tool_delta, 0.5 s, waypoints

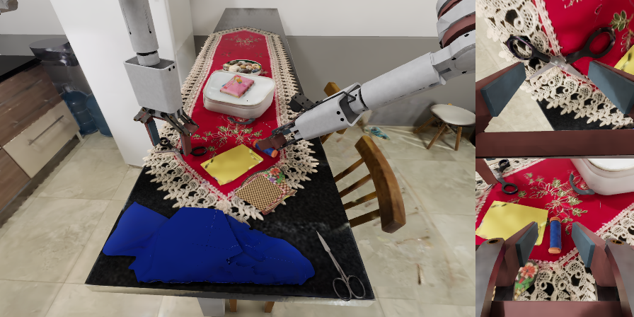R 72 298 387, -53 71 47, 66 0 75, 45. L -147 327 389, 0 100 1, 92 0 -40, 75. Base. Head 0 43. Camera 345, 0 68 74, 100 0 0

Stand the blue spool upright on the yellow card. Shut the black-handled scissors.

R498501508500500500494 L498501505499500499502
